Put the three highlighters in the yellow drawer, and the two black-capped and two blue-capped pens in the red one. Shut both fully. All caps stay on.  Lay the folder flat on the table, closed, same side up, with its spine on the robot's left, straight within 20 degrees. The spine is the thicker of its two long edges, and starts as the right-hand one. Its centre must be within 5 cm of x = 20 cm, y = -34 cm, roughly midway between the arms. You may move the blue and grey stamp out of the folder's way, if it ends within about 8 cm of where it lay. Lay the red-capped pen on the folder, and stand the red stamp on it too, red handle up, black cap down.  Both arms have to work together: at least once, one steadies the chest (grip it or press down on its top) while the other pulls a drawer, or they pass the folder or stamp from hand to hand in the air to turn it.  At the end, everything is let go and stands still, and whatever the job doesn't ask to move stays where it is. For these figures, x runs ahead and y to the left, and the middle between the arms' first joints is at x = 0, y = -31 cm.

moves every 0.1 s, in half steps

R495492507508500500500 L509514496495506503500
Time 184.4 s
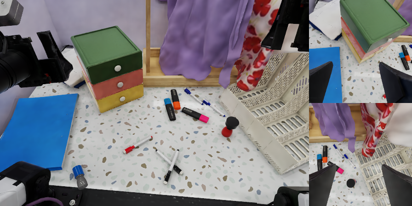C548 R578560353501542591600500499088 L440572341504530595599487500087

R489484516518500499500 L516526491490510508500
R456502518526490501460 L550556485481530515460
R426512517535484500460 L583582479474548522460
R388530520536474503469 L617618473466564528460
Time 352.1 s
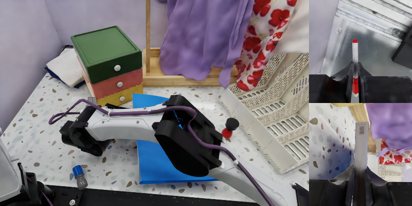C548 R489622349535519592522403512018 L378612262477590538595512530009

R480516507489492502504
R485520505484490501500
R491524504476488498514
R489522504472486499500
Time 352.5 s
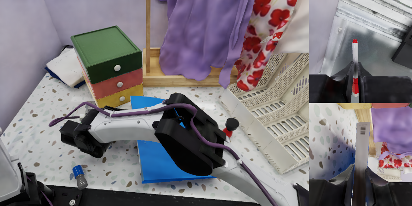C548 R488625349532522592516403518025 L378612262477590538595512530009

R486520508471484503512
R484528509470484507500
R484534511470486509511
R480540510468486510511
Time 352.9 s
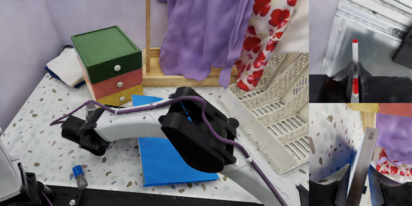C548 R488626350527531591509405529038 L378612262477590538595512530009

R480542510468486510519
R482542509470484511512
R478534508473484513517
R474528507477484514510
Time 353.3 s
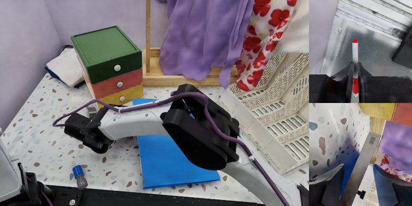C548 R487630351523540589503409540059 L378612262477590538595512530009

R460520507481484517507
R453516503485482515500
R447514498489482516500
R444510496490480519500
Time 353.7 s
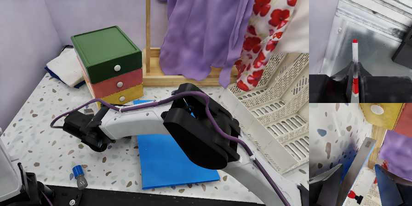C548 R484631352519544588500411545063 L378612262477590538595512530009

R444510494492482519500
R447510492492484519500
R453512489492486519500
R457514488492488521500
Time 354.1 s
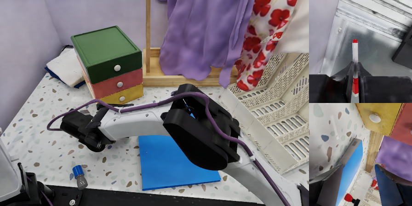C548 R481630352514544589496411545063 L378612262477590538595512530009

R442506493492480523500 L501500514504496499492
R427498501491468525500 L503498529509490496492
R447480488485460524500 L504496568515490495492
R475464473480454521500 L505494605520492493492
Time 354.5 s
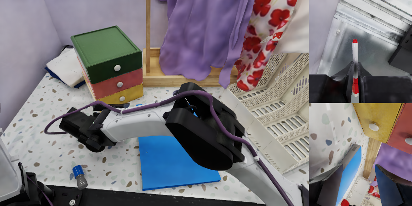C548 R478630353507545589492411546063 L379612264478589539594509534009

R520448461471466523500 L509490646521500494492
R543438455464480532500 L512488667521504496492
R572440461458502541500 L526490668517504497492
R601456460450520541500 L535494661513500496492
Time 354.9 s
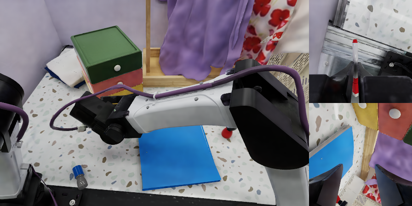C548 R488614347495556583493417555063 L383611291486587548597502524009

R623482464443536542500 L554496648509496498492
R632502460437544541500 L561496640506494499492
R635520452435550543500 L586498628504498503492
R634526446434552547500 L600498618503502507492
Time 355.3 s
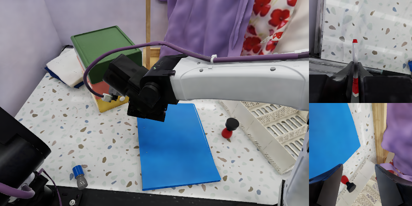C548 R511605346502571570519431570063 L398611314495585552599499512009

R628530445436556551500 L604498599503510507492
R622532444435558553500 L598498583505514507492
R620538447438562558500 L560498558505504507492
R619544449440564560500 L533502541504500509492
